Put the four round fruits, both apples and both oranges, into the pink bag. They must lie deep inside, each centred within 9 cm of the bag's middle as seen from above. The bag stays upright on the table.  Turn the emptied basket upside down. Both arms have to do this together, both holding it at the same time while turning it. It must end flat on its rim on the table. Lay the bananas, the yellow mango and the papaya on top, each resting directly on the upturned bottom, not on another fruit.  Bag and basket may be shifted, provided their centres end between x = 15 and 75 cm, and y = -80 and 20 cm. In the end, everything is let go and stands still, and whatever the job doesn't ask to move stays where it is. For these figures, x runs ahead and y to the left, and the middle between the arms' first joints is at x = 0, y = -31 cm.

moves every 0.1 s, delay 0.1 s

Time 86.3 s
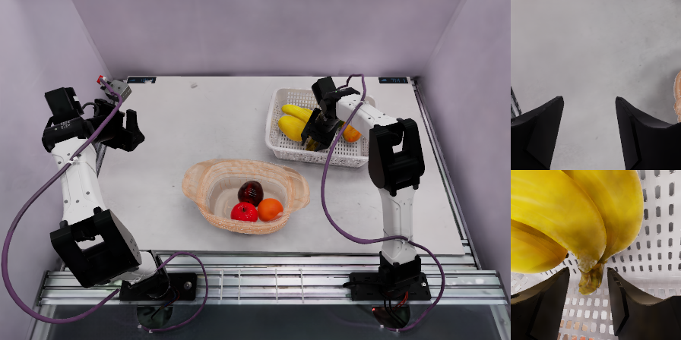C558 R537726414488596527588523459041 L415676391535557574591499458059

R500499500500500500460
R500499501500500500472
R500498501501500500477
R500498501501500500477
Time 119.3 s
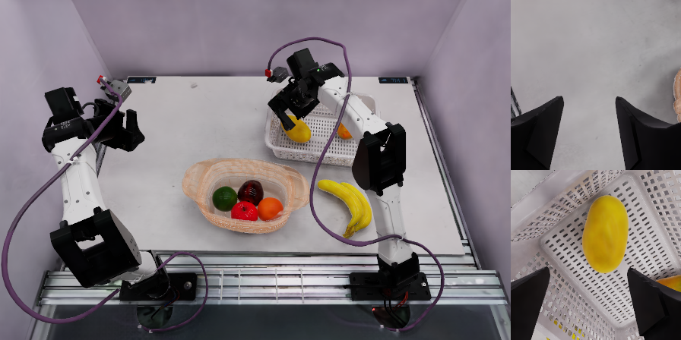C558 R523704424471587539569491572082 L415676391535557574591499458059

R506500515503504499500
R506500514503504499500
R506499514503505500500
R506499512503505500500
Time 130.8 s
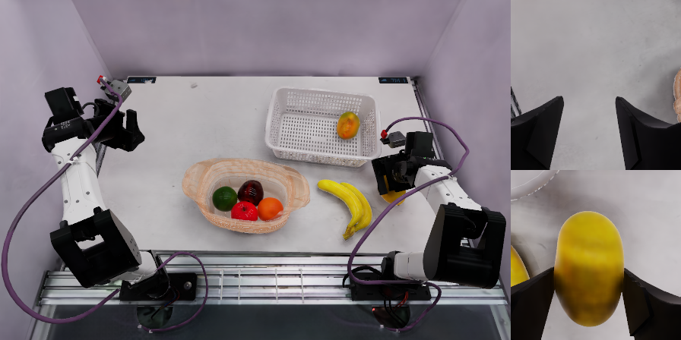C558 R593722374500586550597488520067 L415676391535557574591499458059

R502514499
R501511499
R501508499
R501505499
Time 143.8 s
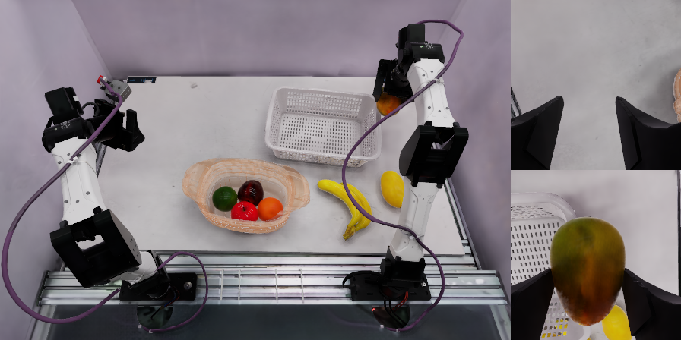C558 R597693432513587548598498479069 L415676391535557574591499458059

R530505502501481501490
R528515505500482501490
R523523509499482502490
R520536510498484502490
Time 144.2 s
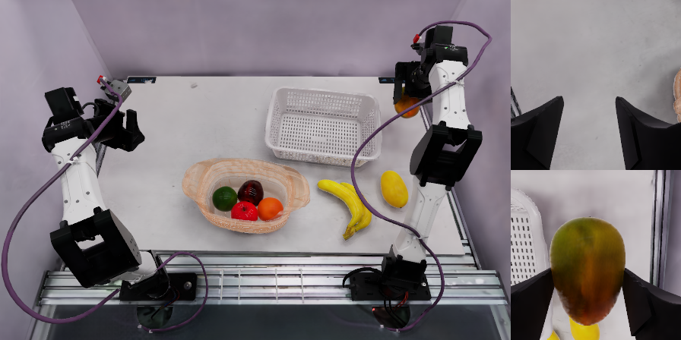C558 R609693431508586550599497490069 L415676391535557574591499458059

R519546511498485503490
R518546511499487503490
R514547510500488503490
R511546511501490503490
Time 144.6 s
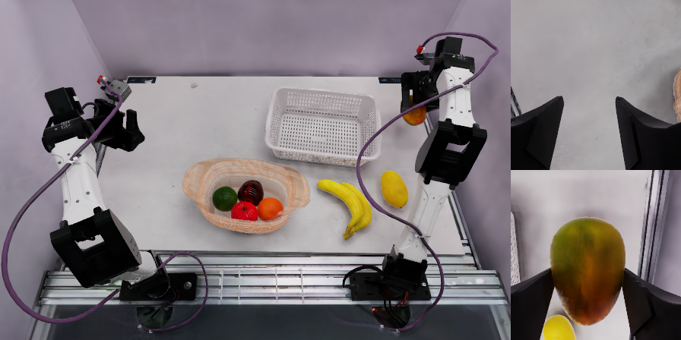C558 R617703431504588547600497498069 L415676391535557574591499458059

R505543510501491503490
R500538511502493503490
R498533511502494503490
R496528510502494503490
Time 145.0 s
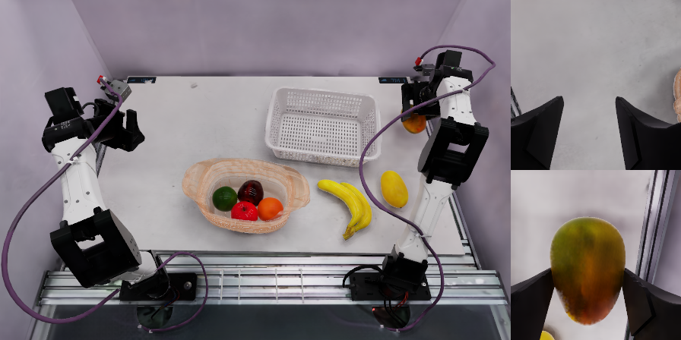C558 R620714431502588547600497502069 L415676391535557574591499458059

R496524509502495503490
R496520507501495503490
R495520506501496503490
R495519505500496504490
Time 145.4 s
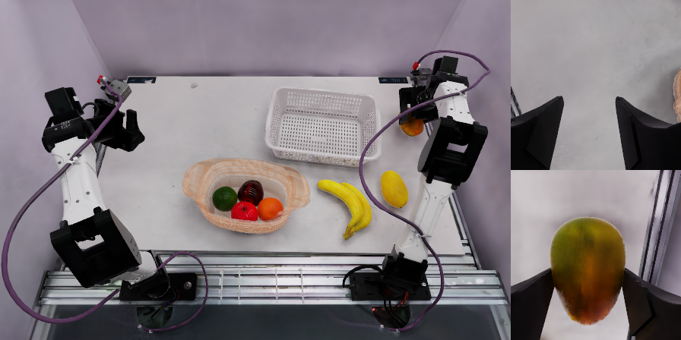C558 R621718433502588548600496503069 L415676391535557574591499458059

R495521504500496504490
R495521504500496504490
R494522503500496504490
R495520503499496504490
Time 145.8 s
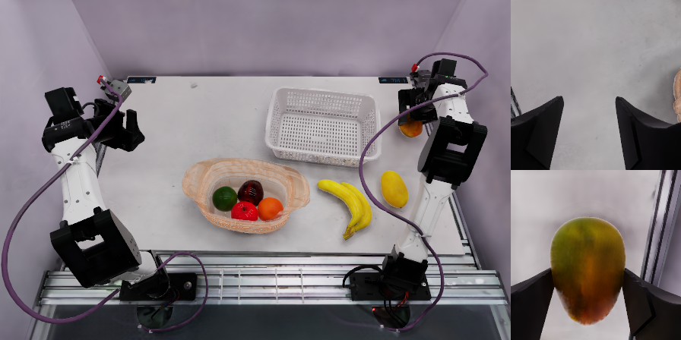C558 R621721433502587549600496503069 L415676391535557574591499458059

R495516503499496504490
R495513504500496503490
R495512504500496503490
R495511503500496503490
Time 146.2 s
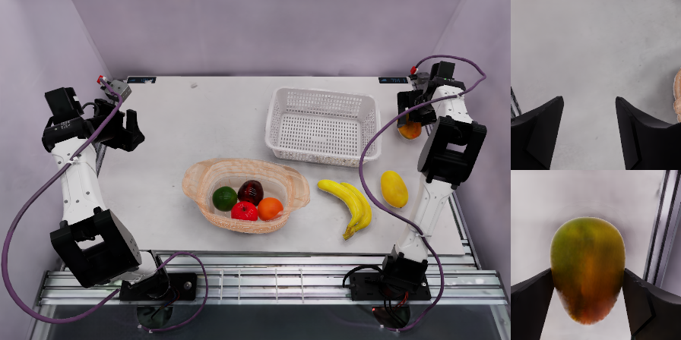C558 R621722433502587549600496503068 L415676391535557574591499458059

R495511502499496504490
R495511502499496503490
R496509501499497503490
R498502502
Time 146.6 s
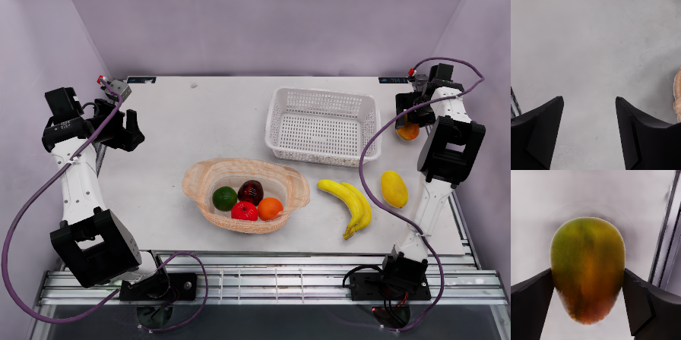C558 R620726433498588548600499506069 L415676391535557574591499458059

R499496502
R500496502
R500497502
R501497501
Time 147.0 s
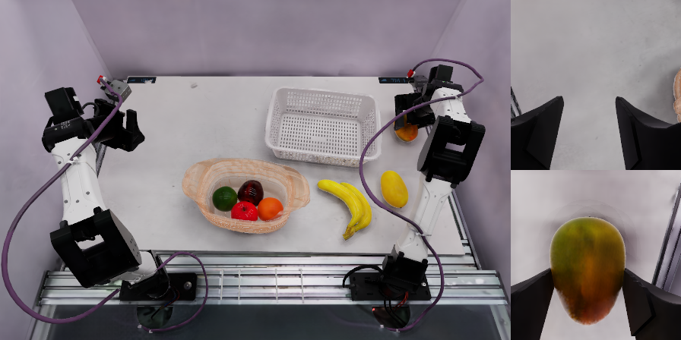C558 R619726433496588548600500507069 L415676391535557574591499458059

R501498500
hold
hold
hold
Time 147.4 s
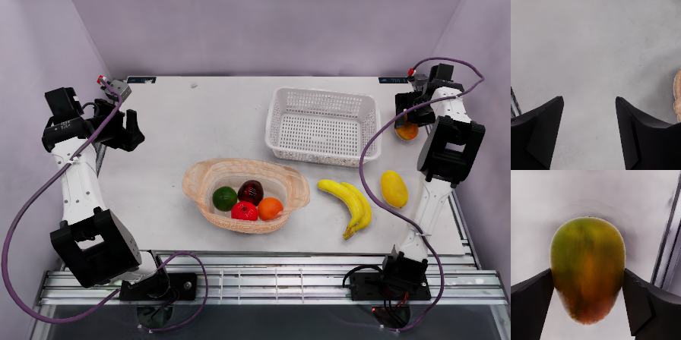C558 R619725434496587549600500507069 L415676391535557574591499458059

R500501498
hold
hold
hold
R500500499500501499515
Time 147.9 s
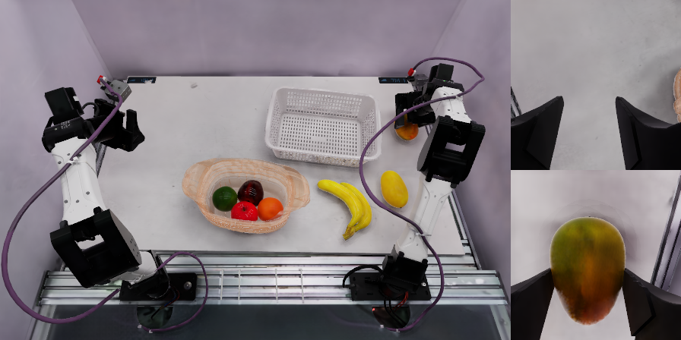C558 R619725434496587548600500507069 L415676391535557574591499458059

R500500499500501499515
R500500499500501499514
hold
hold
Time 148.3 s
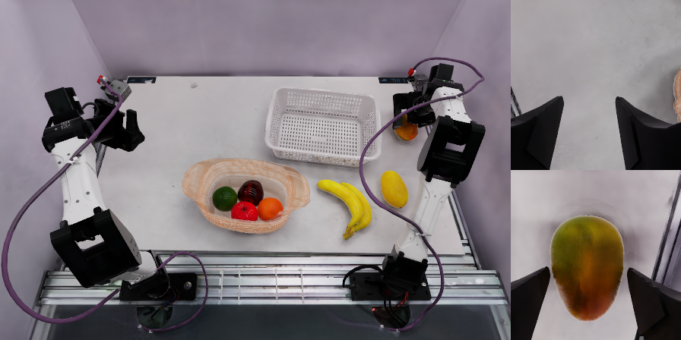C558 R619725434497587548600500507082 L415676391535557574591499458059

hold
hold
R499490501
R500480502
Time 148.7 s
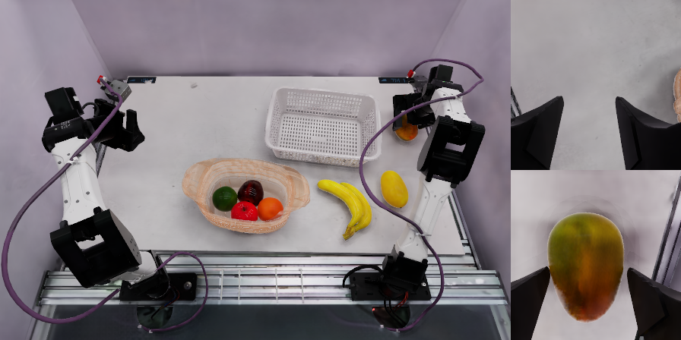C558 R620726433497588547600499507082 L415676391535557574591499458059

R500465502
R500451502
R491436497500502504500
R481431489498504508500
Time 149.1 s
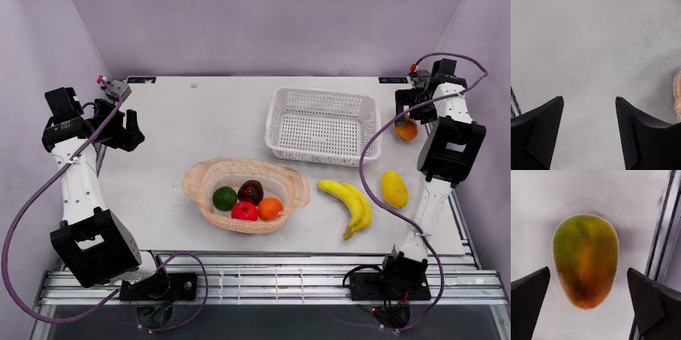C558 R620719434498587549600499506082 L415676391535557574591499458059

R466436477497508512491
R452445467496511516491
R442462463497511516489
R441467468501510514495
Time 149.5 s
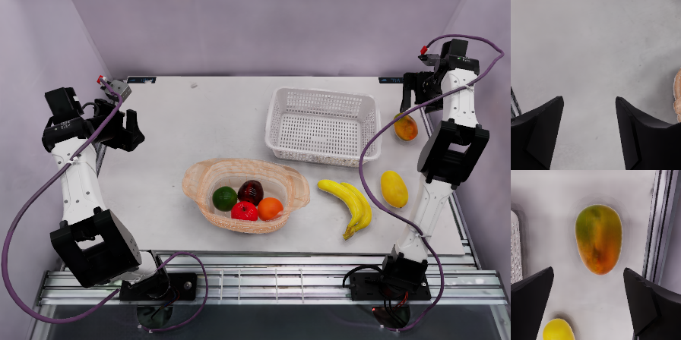C558 R615703431496587548600506497074 L415676391535557574591499458059

R448473476505509512500
R461476489508508509500
R472486498509506507500
R478494502508504505500
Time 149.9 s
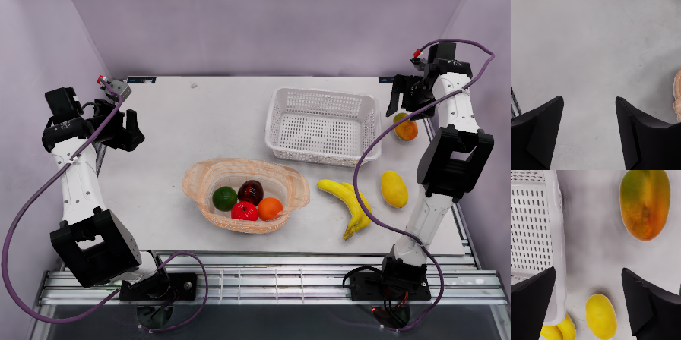C558 R601697421493587548598515488070 L415676391535557574591499458059

R480499503507503505500
R482497504506502504500
R484493505507501503500
R486489505507500502500
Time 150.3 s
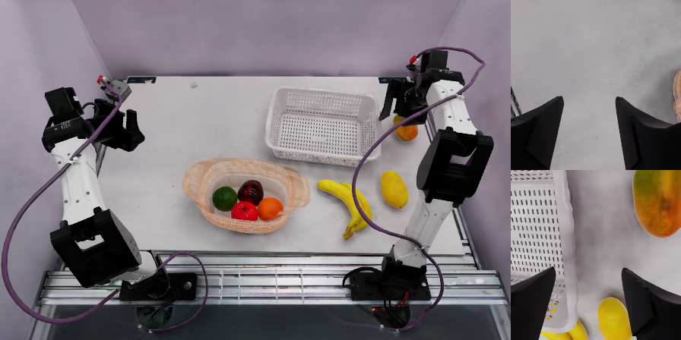C558 R597701420492586550597518484070 L415676391535557574591499458059

R486489503507500502500
R486489503506500502500
R487491502506500502500
R489490503505499501500
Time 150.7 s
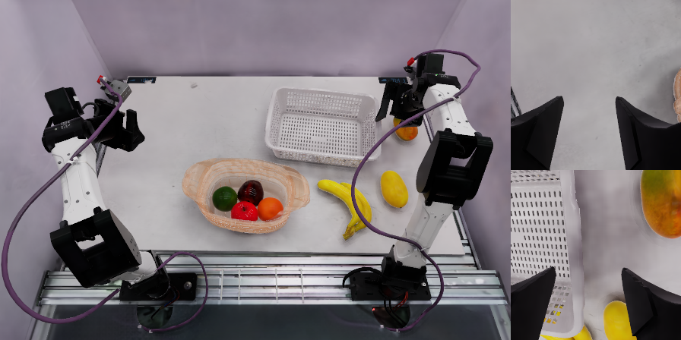C558 R594702420491585552597520483070 L415676391535557574591499458059

R491489503505499501500
R493487504505499500500
R494487503504499500500
R494487502504499500500
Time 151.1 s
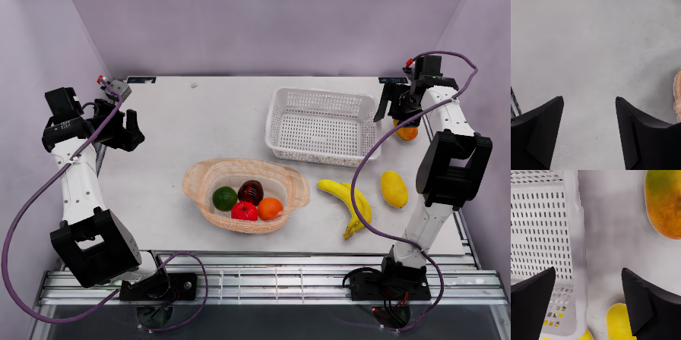C558 R593703420491585553596521483070 L415676391535557574591499458059

R494487502504498500500
R495488502503499500500
R496491501
R498496501
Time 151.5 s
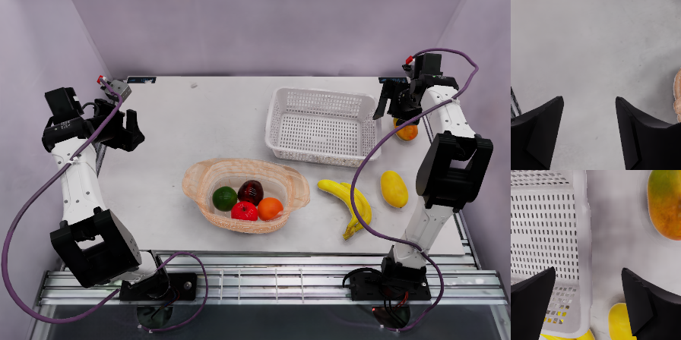C558 R592700420491583555597521485070 L415676391535557574591499458059

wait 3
R497511500
R495522499500502501500
R493530499
R493534498
